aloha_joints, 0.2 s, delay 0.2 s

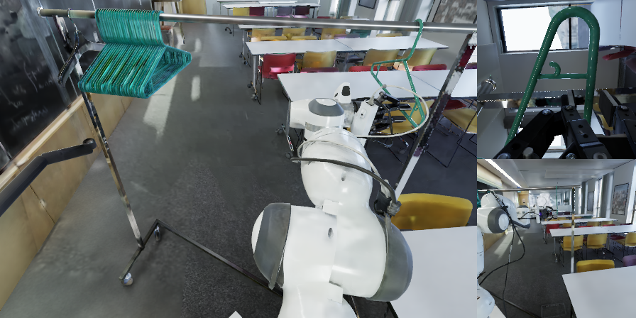R joints 10 12 22 -91 -97 105 15, 719 147 641, 73 -68 1, 3 3 -100, 33. Camera -117 -14 994, 55 58 -60, 72 -69 -1
[0.181, 0.201, 0.377, -1.587, -1.692, 1.825, 0.261, 0.37]

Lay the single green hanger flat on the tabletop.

[0.180, 0.195, 0.377, -1.595, -1.690, 1.824, 0.264, 0.37]
